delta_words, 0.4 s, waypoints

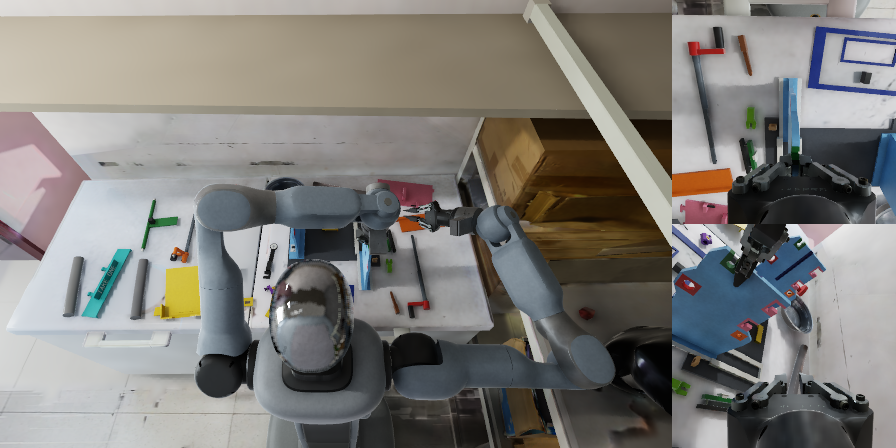R 218 913 659, -66 55 51, -8 -73 68, 15. L 96 945 566, 0 96 27, -100 0 -2, 8. Camera 1177, -1 83 56, 100 1 0

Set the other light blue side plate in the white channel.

R up 1 near 1 tipaway 0 open 1 L away 4 tipaway 0 close 8
